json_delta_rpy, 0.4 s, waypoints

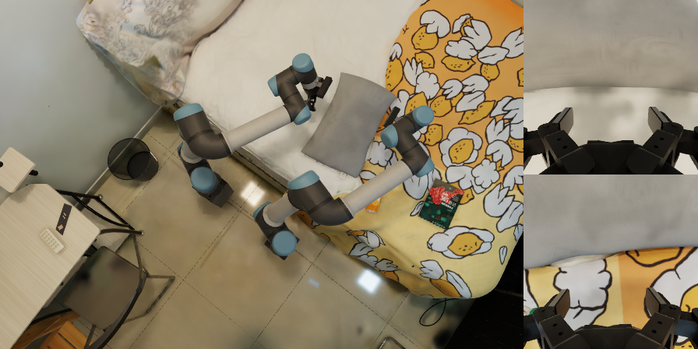R 673 -323 79, -1 6 -100, 99 10 0, 85. L 603 26 72, 6 -41 -91, -99 -16 0, 85. Camera -13 -123 1558, 12 10 -99, 61 -79 0

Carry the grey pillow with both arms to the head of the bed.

{"right": {"position": {"x": 14.2, "y": -0.9, "z": -5.9}, "rotation": {"roll": 0.2, "pitch": 0.3, "yaw": 6.0}}, "left": {"position": {"x": 10.3, "y": -6.9, "z": -3.9}, "rotation": {"roll": -1.0, "pitch": -0.1, "yaw": -1.5}}}
